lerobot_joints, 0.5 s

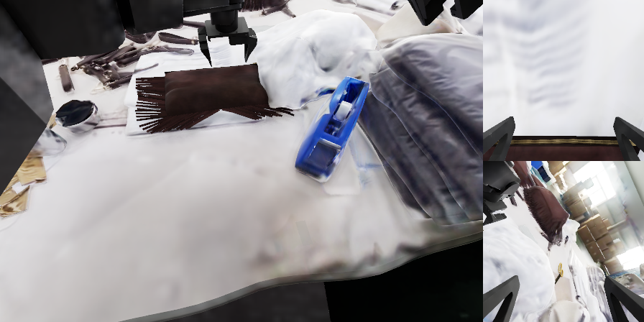R joints -100 66 93 -132 -34 -18 45, 551 -188 296, 94 34 -10, 26 -48 84, 84. L joints 90 -4 -103 45 112 52 -68, 742 72 37, 11 2 -99, 22 -98 1, 99. Torso joints 160. Base. Camera 218 23 337, 52 1 -86, 2 -100 0
{"right_j1.pos": -99.5, "right_j2.pos": 65.5, "right_j3.pos": 92.6, "right_j4.pos": -132.4, "right_j5.pos": -34.0, "right_j6.pos": -18.4, "right_j7.pos": 44.7, "right_grip.pos": 84, "left_j1.pos": 90.2, "left_j2.pos": -4.0, "left_j3.pos": -103.0, "left_j4.pos": 45.4, "left_j5.pos": 112.2, "left_j6.pos": 52.1, "left_j7.pos": -67.7, "left_grip.pos": 99, "t1.pos": 160.0, "forward.pos": 0.0, "left.pos": 0.0, "turn_left.pos": 0.0}

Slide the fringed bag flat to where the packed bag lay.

{"right_j1.pos": -99.5, "right_j2.pos": 65.5, "right_j3.pos": 92.6, "right_j4.pos": -132.4, "right_j5.pos": -34.0, "right_j6.pos": -18.4, "right_j7.pos": 44.7, "right_grip.pos": 85, "left_j1.pos": 89.1, "left_j2.pos": -6.5, "left_j3.pos": -101.9, "left_j4.pos": 56.9, "left_j5.pos": 112.2, "left_j6.pos": 57.1, "left_j7.pos": -63.5, "left_grip.pos": 99, "t1.pos": 160.0, "forward.pos": 0.0, "left.pos": 0.0, "turn_left.pos": 0.0}
